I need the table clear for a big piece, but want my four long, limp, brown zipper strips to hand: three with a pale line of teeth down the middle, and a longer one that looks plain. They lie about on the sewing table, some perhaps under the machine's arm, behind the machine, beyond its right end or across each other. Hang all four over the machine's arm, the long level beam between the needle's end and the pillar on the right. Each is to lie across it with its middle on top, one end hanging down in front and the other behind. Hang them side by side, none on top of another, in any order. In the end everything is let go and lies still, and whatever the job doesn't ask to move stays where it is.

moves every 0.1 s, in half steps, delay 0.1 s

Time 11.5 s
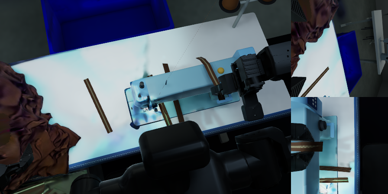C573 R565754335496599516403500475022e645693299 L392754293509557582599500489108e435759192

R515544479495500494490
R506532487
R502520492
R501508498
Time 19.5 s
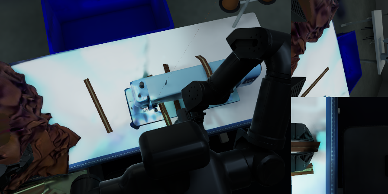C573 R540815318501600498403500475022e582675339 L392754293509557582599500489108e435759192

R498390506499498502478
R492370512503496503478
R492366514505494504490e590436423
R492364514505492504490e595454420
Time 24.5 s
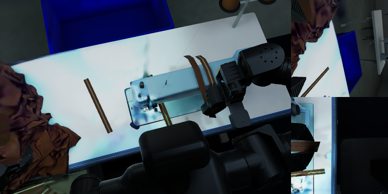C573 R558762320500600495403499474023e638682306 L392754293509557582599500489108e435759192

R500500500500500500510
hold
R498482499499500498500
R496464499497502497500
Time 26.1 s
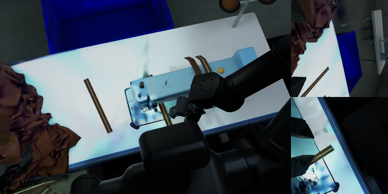C573 R533782320494600505402494520038e601658324 L392754293509557582599500489108e435759192

R490610491514444496505
R484608497512448489500
R479590508510460488500
R482574505507468490500e438572533
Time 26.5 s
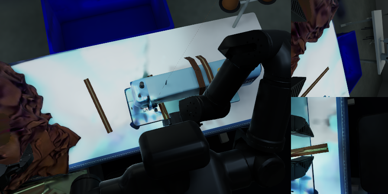C573 R528805320491598517403495476044e574667336 L392754293509557582599500489108e435759192

R485548508506478494500e485562529
R492532500501490496500
R496514501
R498506501e505510506
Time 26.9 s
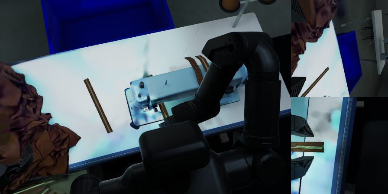C573 R525814321492598519407500462044e567677340 L392754293509557582599500489108e435759192

Re507508504
hold
hold
hold
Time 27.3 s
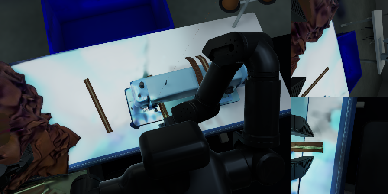C573 R525814321493598519407500462044e568678341 L392754293509557582599500489108e435759192

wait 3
R500502500
R500504500500504500500
R498504501e526526512
Re534530512
R499504498
R501506498
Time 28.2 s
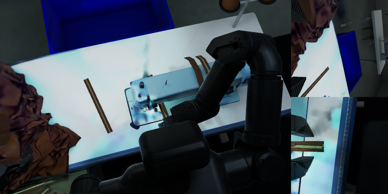C573 R525815321493598519407500463044e571682342 L392754293509557582599500489108e435759192

R502506501
R501506502e519522508
R502506501e523524507
R501506498
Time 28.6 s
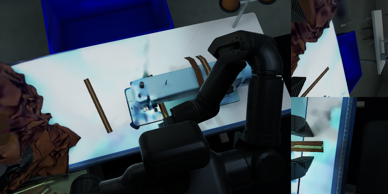C573 R525816321493598519407501463044e573684343 L392754293509557582599500489108e435759192

R501506498
R499504502
R500500500
hold
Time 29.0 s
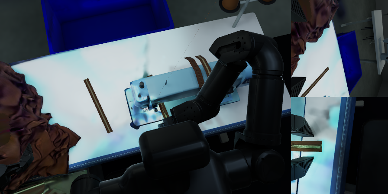C573 R525817321493598519407500463045e574686343 L392754293509557582599500489108e435759192

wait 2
R500500500500500500460
R500498500500500500460
R499494498499500502463
R499492498499500502476e506510502
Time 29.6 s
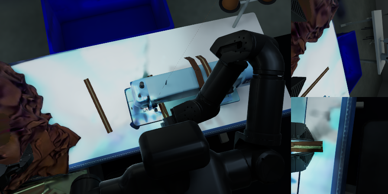C573 R525816321493598519407501464024e575685343 L392754293509557582599500489108e435759192

R501494498500500500476e503510503
R501498498500500500476e497510503
Re493510502
Re493508502
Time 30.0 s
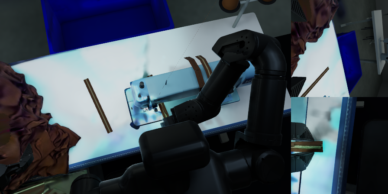C573 R525815321493598519407500464024e577684343 L392754293509557582599500489108e435759192

Re493508502
R505488491496500499490
R506476487
R505432483494498498490
R508398475492498498490
R499372489493498502490e598426454
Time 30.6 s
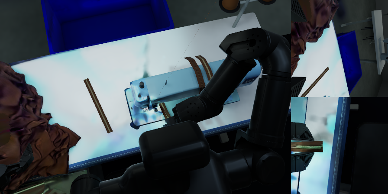C573 R528807317496599514407501463024e583679340 L392754293509557582599500489108e435759192

R497366497493498502490e607438445
R488362513497498503490
R485362521499498504490
R484362531501498504490
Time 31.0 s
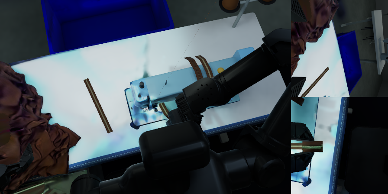C573 R529781314497600507408500462024e601666330 L392754293509557582599500489108e435759192

R484364533501496504490
R488364532504496507490e554492460
R491364531508498509490e553500462
R497364524513496512490
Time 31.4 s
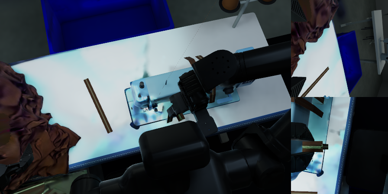C573 R528754319496600507409499459024e613662320 L392754293509557582599500489108e435759192

R499364523519496514490
R507364519524496518490
R512362516529496521490
R518364524535498523490
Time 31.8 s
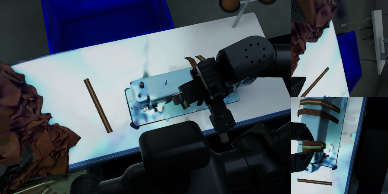C573 R530727322486597519410496456024e623662311 L392754293509557582599500489108e435759192

R519368535539500524490
R512392562537506522490
R506416590535514517490
R502458611526520510490
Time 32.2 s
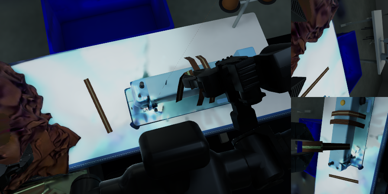C573 R533705330474588541411494455024e632666303 L392754293509557582599500489108e435759192

R496488622520522504490
R495528620509522497490
R497552614506522495490
R502588582494518494490
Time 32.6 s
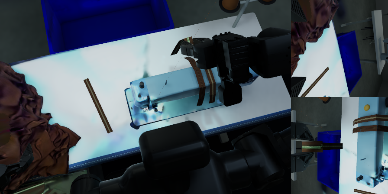C573 R532702358480578559405497470024e628665307 L392754293509557582599500489108e435759192

R506614554483512493490
R514624510477506493490
R520622475473504492490
R522598442473498492490
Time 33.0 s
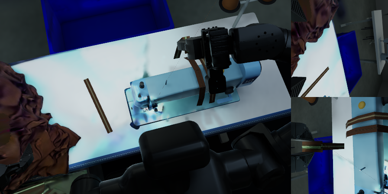C573 R533721367487584553402499478024e625667313 L392754293509557582599500489108e435759192

R523578423475496492490e521538506
R523560419479496494490e523536501
R521552418478496495490
R521544423478496495490
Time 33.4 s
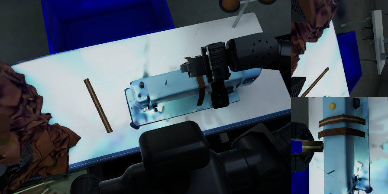C573 R538738353491592538403500477024e628674315 L392754293509557582599500489108e435759192

R521542425479498494490
R520542427481498494490
R519542431483498495490
R518550443484498497490
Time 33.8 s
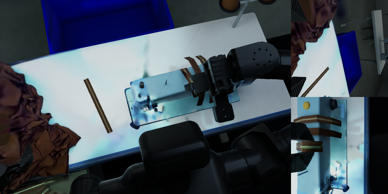C573 R543748335494597522403500474024e632678314 L392754293509557582599500489108e435759192

R514558454487498496490
R508554467490500497490
R506548479
R504532489
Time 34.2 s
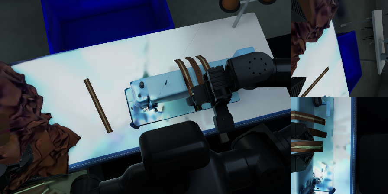C573 R545758328496599515403500474024e633682314 L392754293509557582599500489108e435759192

R503520490
R501510496
R501504498
hold
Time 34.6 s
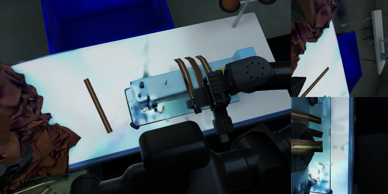C573 R545762326497599514404500474024e633683315 L392754293509557582599500489108e434759192

hold
R498502499498500499514 L508506502493508504493
R498502499498500499510 L515510505487518509493
R500500500500500500508 L535522509473538519486
L549534511461552526489
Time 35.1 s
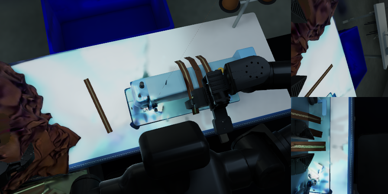C573 R545762326497599514403500474032e633683315 L395755294514563577598504479102e429754191

R501482502 L559542512457562533485
R503468503499500502500 L559546512460564536490
R511438526500506508500 L564546511463568533486
R522418544498510514500 L564546511465572531490
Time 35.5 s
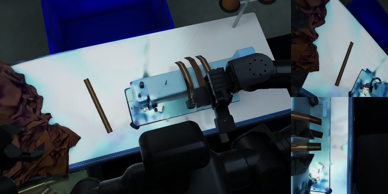C573 R546758326496599512403499474033e635684313 L406763297522585547576514437087e412736193

R537424576499518523500 L561548512470574531486
R552440595500524527500 L563550513473576527490
R563458603501528530500 L566552516478578525486
R569470603503528530500 L566554518482578524490
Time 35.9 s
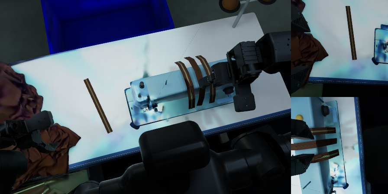C573 R554745339485598513402487483033e642695305 L417770300520596520536512407073e397723206

R578478599504530526500 L569556519485580521486
R583480597504532522500 L573558522488582517490
R587480591505532518500 L577560523492582514486
R591482586506532514500 L580560525495582511490
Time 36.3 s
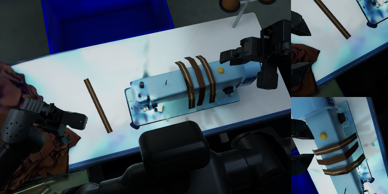C573 R571740361470593521405468505033e646709298 L434783306508600501468503405057e388712233

R579484570507528511500 L586566526496582505490
R567486556506524506500 L590574526496580501494
R546490535503516503500 L575586521494562498500
R529494521501510502500 L560594516492544498500
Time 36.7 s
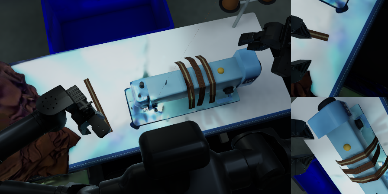C573 R586737375469590530410462520033e647713296 L452796312504600496421501438046e391708262

R514496510 L539584510492526498500e534534575
R505496506 L525570506494516498500e527534550
Re504488495 L515548505496508499500
Re504488495 L510530501
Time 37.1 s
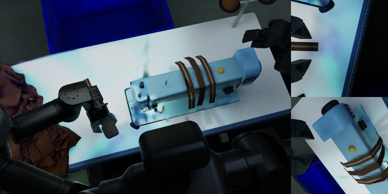C573 R589737376470590532411462523033e647713295 L460811315505600492411500454046e397712277

L502514501
L501506498
hold
hold
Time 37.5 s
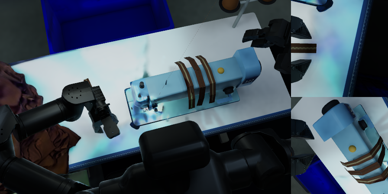C573 R589737377470590532411462523033e647712295 L461814315504599491411500455046e398714279

hold
hold
hold
L502502501
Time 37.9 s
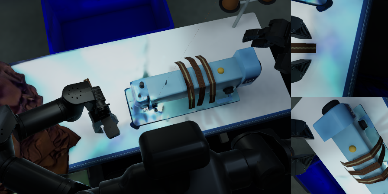C573 R589737377470590532411461523033e647712295 L461814315504599491411500455046e398714279

L502504501501502498500
L501504502
L501504502
L502504501
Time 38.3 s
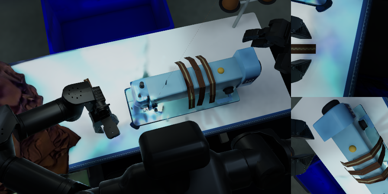C573 R589737377470590532411461523033e647712295 L461815315505599491410501456046e398714279

L500506500
L500506500
L500504500
L500504500
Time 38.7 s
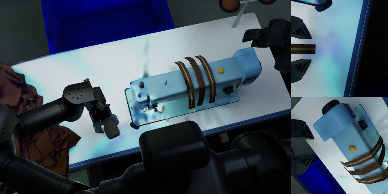C573 R589737377470590532411461523033e647712295 L461816315505599491410501456046e398715280

L500506500
L500506500
L499506502
L499506502
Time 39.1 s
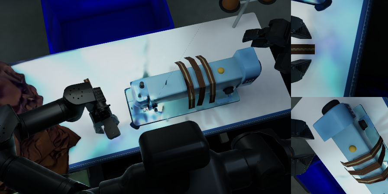C573 R589737377470590532411461523033e647712295 L461817315505599491410501456046e399715280

L500506500
L500506500
L500500500
hold
L500498500
hold
L500498500500500500460
L500496500500500500460
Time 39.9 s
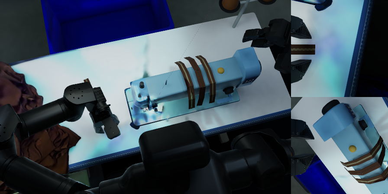C573 R589737377469590532411461523033e647712295 L461817315505599491410500456042e399715280

L502498501500500500463
L502500499500500500479
L501500498500500500479
L501500498501500498479
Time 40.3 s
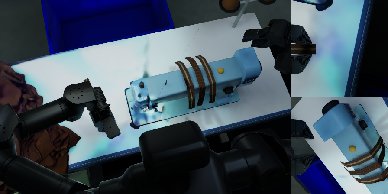C573 R589737377469590532411461523033e647712295 L461817315505599491410500456022e399715280

hold
hold
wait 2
L497482503
L495464509
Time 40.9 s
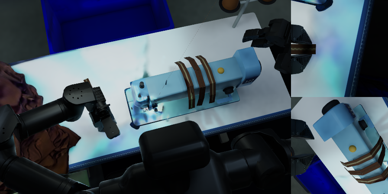C573 R589737377469590532411461523033e647712295 L461816315505599491410501456022e398714280

L489426530503500503490
L483396541507500504490
L482378551513502504490
L482374551515502507490
